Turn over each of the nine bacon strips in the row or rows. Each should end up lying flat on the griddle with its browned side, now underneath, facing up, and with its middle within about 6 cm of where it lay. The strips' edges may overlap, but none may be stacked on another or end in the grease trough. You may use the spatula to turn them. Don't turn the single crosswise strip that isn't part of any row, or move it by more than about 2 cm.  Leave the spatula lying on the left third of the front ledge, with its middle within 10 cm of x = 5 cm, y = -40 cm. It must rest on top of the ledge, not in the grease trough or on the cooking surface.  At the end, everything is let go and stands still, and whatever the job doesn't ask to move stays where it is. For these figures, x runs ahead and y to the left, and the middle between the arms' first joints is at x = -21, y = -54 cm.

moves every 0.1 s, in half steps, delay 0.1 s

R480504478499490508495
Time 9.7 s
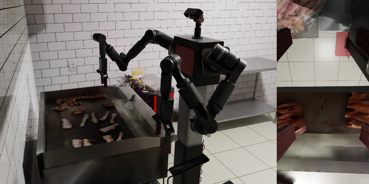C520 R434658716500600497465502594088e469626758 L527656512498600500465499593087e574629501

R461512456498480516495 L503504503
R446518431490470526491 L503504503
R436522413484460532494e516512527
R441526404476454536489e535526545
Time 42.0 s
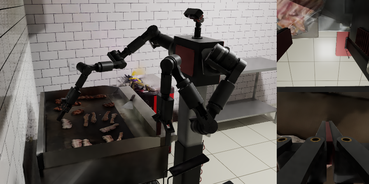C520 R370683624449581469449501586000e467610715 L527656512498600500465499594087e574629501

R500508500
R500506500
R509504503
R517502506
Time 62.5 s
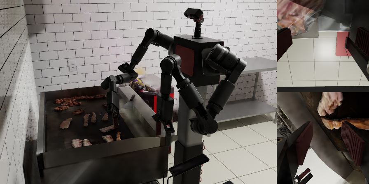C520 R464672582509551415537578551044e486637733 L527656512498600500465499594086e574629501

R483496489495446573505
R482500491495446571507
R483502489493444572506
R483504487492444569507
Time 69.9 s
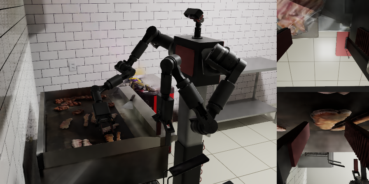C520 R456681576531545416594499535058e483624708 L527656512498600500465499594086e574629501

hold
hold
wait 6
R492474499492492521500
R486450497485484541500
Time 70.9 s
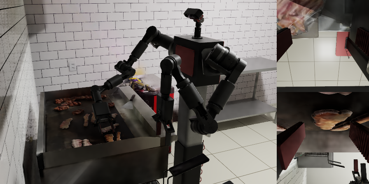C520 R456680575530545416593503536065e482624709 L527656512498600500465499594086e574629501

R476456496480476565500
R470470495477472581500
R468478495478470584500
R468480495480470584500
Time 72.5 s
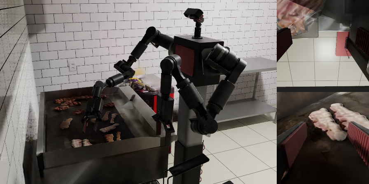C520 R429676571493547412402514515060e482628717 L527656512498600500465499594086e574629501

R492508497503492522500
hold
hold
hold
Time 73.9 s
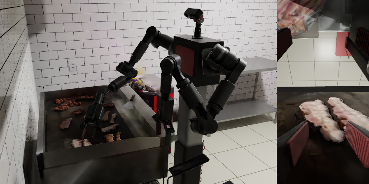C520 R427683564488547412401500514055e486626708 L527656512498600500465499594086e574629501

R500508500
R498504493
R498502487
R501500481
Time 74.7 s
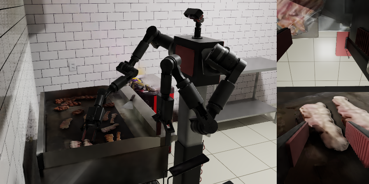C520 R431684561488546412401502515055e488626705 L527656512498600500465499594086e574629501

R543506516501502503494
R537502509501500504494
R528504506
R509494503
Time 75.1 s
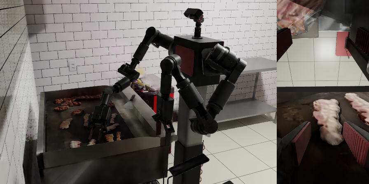C520 R438684563486546413401500516048e490632712 L527656512498600500465499594086e574629501

R494486504
R493480506
R499476508
R502484507
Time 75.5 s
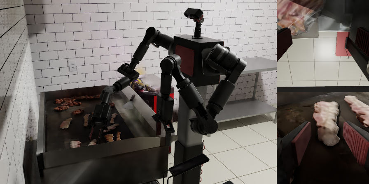C520 R438681564486547413401500516048e490632714 L527656512498600500465499594086e574629501

R501496504
hold
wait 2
R499504491
R497508484500498500500
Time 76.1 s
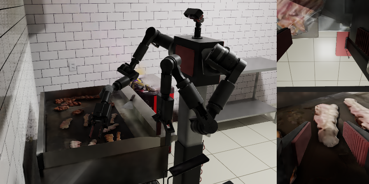C520 R438680565486547413401500516048e489632715 L527656512498600500465499594086e574629501

R497508484
R497504486501498498500
R497508490
R497514497
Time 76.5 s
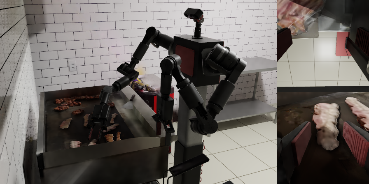C520 R437682562487547413401499514048e489630711 L527656512498600500465499594086e574629501

R500514500
R501510498
R500508500
R500508500
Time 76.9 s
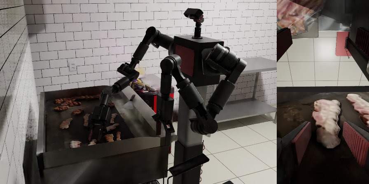C520 R437684562487547413401500514048e490630710 L527656512498600500465499594086e574629501

R500504500500500500495
R500500500500500500495
R499500502500500500495
R500502500500500500495
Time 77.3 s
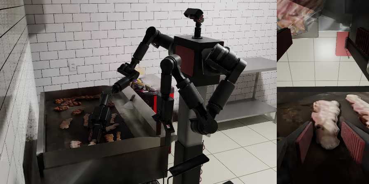C520 R437684561487546412401500514043e490630710 L527656512498600500465499594086e574629501

R500502500500500500495
R499502502500500500495
R499502502500500500495
R500502500500500500495
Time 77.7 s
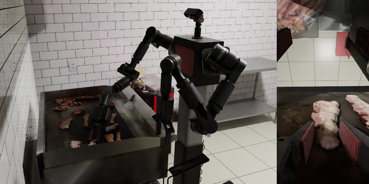C520 R437684561487546412401500514037e490630710 L527656512498600500465499594086e574629501

R500502500500500500495
R500502500500500500495
R502502501500500500495
R499502502500500500508
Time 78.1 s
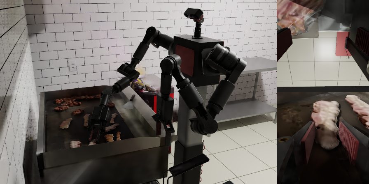C520 R436684561487546412401500514035e490630710 L527656512498600500465499594086e574629501

R499502502
hold
hold
R502486501499502496500
R502472501500506489500
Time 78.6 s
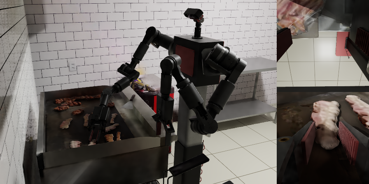C520 R437684561487546412401501515035e490630710 L527656512498600500465499594086e574629501

R501466496493516468500
R498464495488528445500
R499462496485538424500
R501456492482542415500
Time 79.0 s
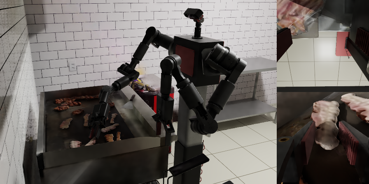C520 R437678561488546412411535530035e490631710 L527656512498600500465499594086e574629501

R501460492484542411500
R500460494484540411500
R500462494484540411500
R500464494484540409500
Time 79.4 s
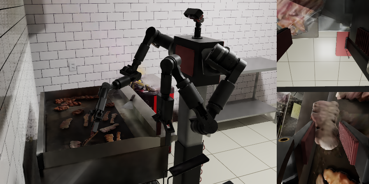C520 R438670560490543410469585544035e494632707 L527656512498600500465499594086e574629501

R501466492485540407500
R501468492485540407500
R500476494485538407500
R500484494485536407500e511496487
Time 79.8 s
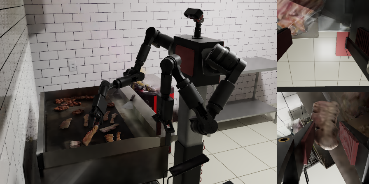C520 R438664559491539409547583531035e499632702 L527656512498600500465499594086e574629501

R501496492486536405500e505496491
R501504492488536406500
R500508494489530419500
R502512494489524430500
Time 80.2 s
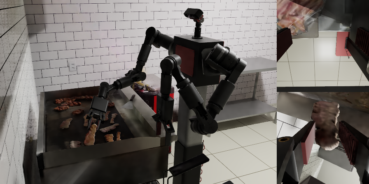C520 R438665557493536407597524502035e502630699 L527656512498600500465499594086e574629501

R500520500494516453500e494500504
R499526502496508477500e486506516
R498530512501504492500
R498528518
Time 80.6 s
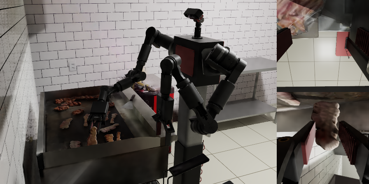C520 R439670558494535406600499494035e502631699 L527656512498600500465499594086e574629501

R499528519504500501500
R501532522506500500500e486512527
R499532519511500500500e479508528
R498536516513500500500
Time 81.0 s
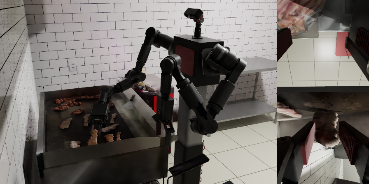C520 R439675561494538408600499494035e501632702 L527656512498600500465499594086e574629501

R498530512510500502500
R497520508508500501500
R499508504506500500516
R497500501502500501516e488500509
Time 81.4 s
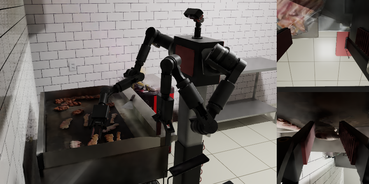C520 R439681564494545411600500493037e499633704 L527656512498600500465499594086e574629501

R498498499499500502512e491500507
hold
hold
R498496499
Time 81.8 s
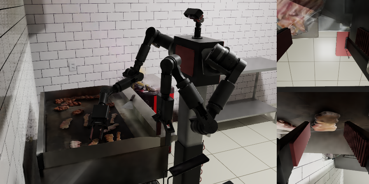C520 R439682564494545411600501494050e497633707 L527656512498600500465499594086e574628500

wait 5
R496474518501494509500 L500500500499500497500
R490450533503488520500
R475460574506472547500 Le514478469
R465476608509458569500 Le520470458
R460484622510454572500 L476494506495502502494
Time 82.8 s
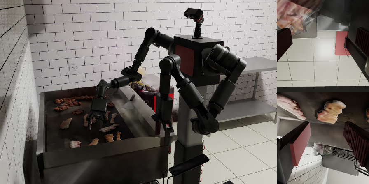C520 R436673574496546412596526510050e493635715 L527656513499600500465499594086e574627499

R459486623510454572500 L445488522495504507494
R455482624508454571500 L415484539495508513485e459464489
R459484623507454569500 L397482550496508518489e453460494
R459484623507454569505e465488585 L392486550496510518484
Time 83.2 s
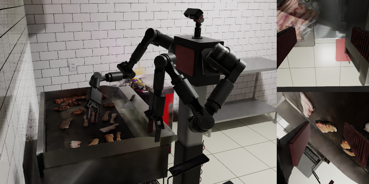C520 R428670599501551414558570542050e482635736 L514654519492600497469501595073e568623498

R459486623505452568505e470484581 L392490550496510518491
R460484622503452567505 L392496550496508518485
R457484623503452567500 L392502552496508518491
R460484622503450567500 L393510553496508518485
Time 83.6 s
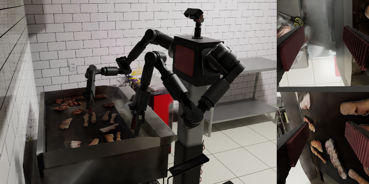C520 R420666624505554416495584554054e475631753 L491651527478597493475501597053e558618503

R457484623503450567500 L393516553498508516491
R459486623502450565500 L396528551498508516485
R459488623501450562500e484470550 L397534550498508516491
R460486622500448564505e485470541 L399544548498508516485
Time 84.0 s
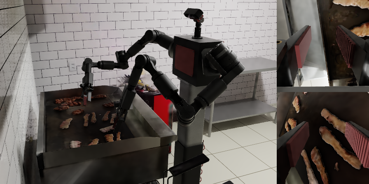C520 R412662650509559419433564539054e470624767 L467654538464593492482501598034e552618509

R460484622498446563505 L400548546500508517491
R460486622499446561505 L404554546501508515486
R460486622497446561500 L405558544501506515492
R467488596498458546500 L405562544501506515489
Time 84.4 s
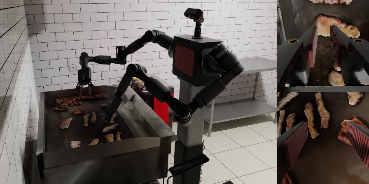C520 R405659675512562423402520500058e466616775 L445662548451587493488502599016e549620515

R476492570499472532500 L408566543501508515495
R487494536498486516500 L427554531502506511491
R496498511 L449544522504502508500
L475526510
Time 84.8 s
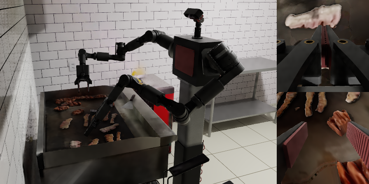C520 R400658687513564424402499482058e464611779 L427671556442581495494502600000e547622522

L496516499
L502510494
L502510494
L502510494
L502510494
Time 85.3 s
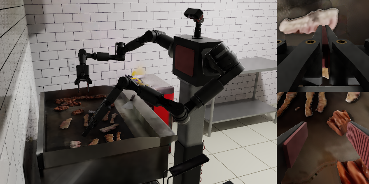C520 R400658687513564424402500483058e464611779 L425673558441581496495502600000e546622524

L502508494
L501504496
hold
hold
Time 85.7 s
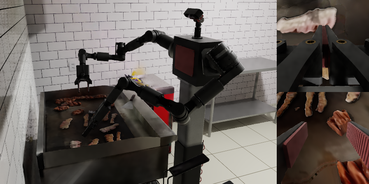C520 R400658687513564424402500483058e464611779 L425674558441581497495500600000e546621523

hold
L477508500
L454514498
L435518497
L423520502
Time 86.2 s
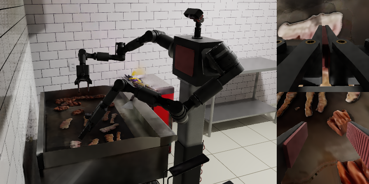C520 R400658687513564424402500483058e464611779 L419676556441581496494501600000e543619525

L425518502
L429516502
L450512503
L467506503
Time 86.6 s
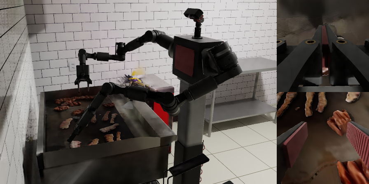C520 R400658687513564424402500483058e464611779 L404681555441581496494500600000e535613535

L484510503
L496514501
L499510502
hold
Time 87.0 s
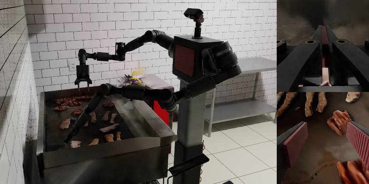C520 R400658687513564424402500483058e464611779 L401682556441581496494500600000e533610538

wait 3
L500502500
L500504500
L500504500
L500506500
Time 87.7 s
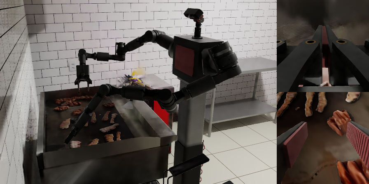C520 R400658687513564424402500483058e464611779 L401683556441581496494500600000e533610539

L500506500
L502506501
hold
L500504500
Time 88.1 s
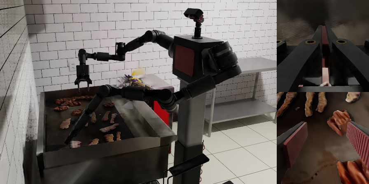C520 R400658687513564424402500483058e464611779 L401684556441581496494500600000e533611539

L500504500
L500504500
L500504500
L500506500
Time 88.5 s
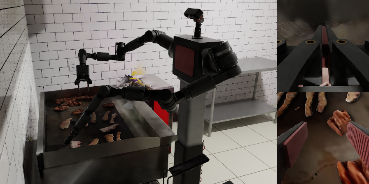C520 R400658687513564424402500483058e464611779 L401684556441581496494500600000e533611539

L500506500
L500500500
hold
hold
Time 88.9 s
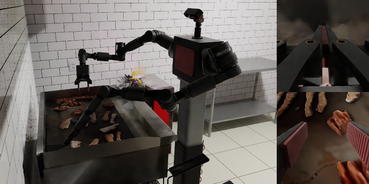C520 R400658687513564424402500483058e464611779 L401685556441581496494500600000e533611539

hold
L508502501
L516502502
L526502510500508500500
L535504521500516500500
L539504523500518500500
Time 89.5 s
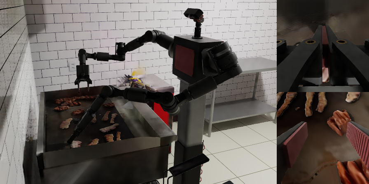C520 R400658687513564424402500483058e464611779 L405685560440580499499500600000e536614536

L540504519500518500500
L534504512500514500500
L526504505501510498500
L510496502
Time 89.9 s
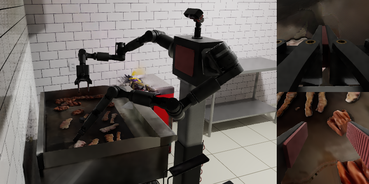C520 R400658687513564424402500483058e464611779 L412685564441580506511500599000e541618530

L496488501
L496468501
L498452499
L497468501
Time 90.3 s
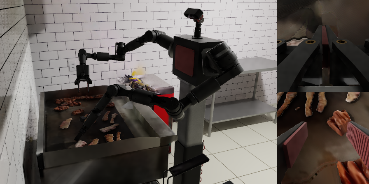C520 R400658687513564424402500483058e464611779 L413680564442581507513500599000e540617529

L498490499
hold
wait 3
L516494527499510502514
L531490554499520502506
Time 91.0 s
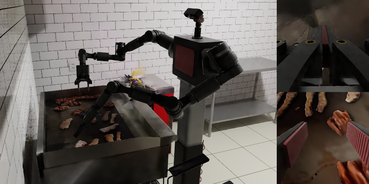C520 R400658687513564424402500483058e464611779 L413678565441581508514501599000e540617528

L548484584502530501509
L559480600502536501500
L563480606502538501507
L563482606501538503506
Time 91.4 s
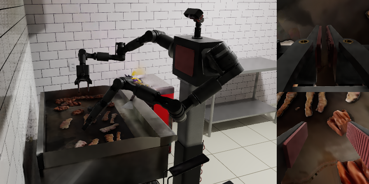C520 R400658687513564424402500483058e464611779 L423674583444580522537500593007e543619526

L563480608501538503510
L565482607502538501508
L563482608502538501511
L563482608502538501507
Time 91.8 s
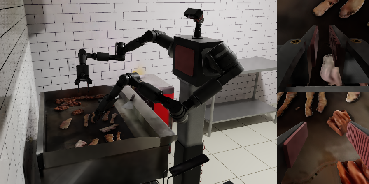C520 R400658687513564424402500483058e464611779 L436671604452580536561501579017e544620527

L565484609502538501510
L564484611502538501507
L564486611502538501511
L564486611502538501508
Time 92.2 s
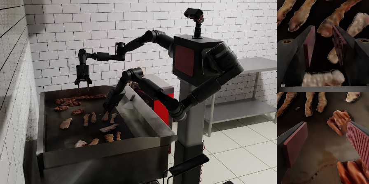C520 R400658687513564424402500483058e464611779 L450668627464579550582501558027e541620532

L566488609503538499510
L566488611503538499507
L564488611502538501510
L566490611502538501508
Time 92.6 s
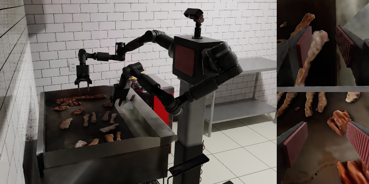C520 R400658687513564424402500483058e464611779 L464666650480578559595501532037e537617543

L568490612503540499511
L566490611503540499508
L566492611503538499510
L568492612501538498507
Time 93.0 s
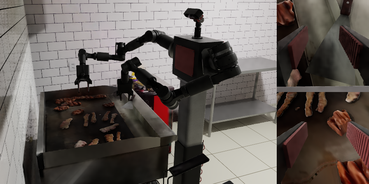C520 R400658687513564424402500483058e464611779 L477665673498578563600501502047e533612558

L554492590501530498508e483444575
L539494568501520498505e486448555
L518498532500510500500
L503498510
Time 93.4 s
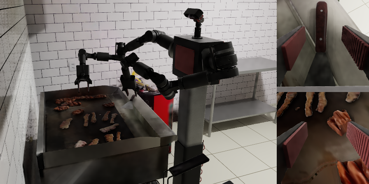C520 R400658687513564424402500483058e464611779 L488664689512577563598500482054e530603573

hold
hold
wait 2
L502512518521502495495
L503524533541502492495
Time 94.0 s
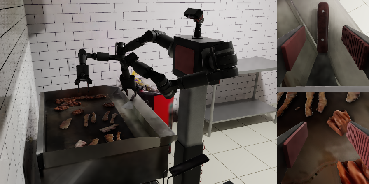C520 R400658687513564424402500483058e464611779 L487664691512575565598501480054e530603573

L503538522534498489493
L503540514520498492500
L502532507508498495500e502500505
L501524503e495490502
